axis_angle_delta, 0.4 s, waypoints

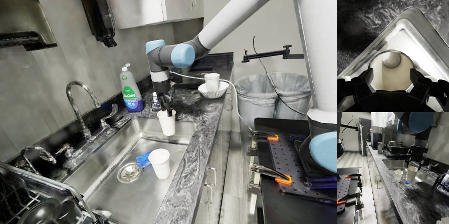R 574 -83 230, 0 0 -100, -70 71 0, 67. Camera 284 524 574, 37 -81 -46, -93 -35 -15

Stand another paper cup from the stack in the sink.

position: -1.8 3.7 -11.1; rotation: 0.36 0.68 0.64 0.2; gripper: 6.7
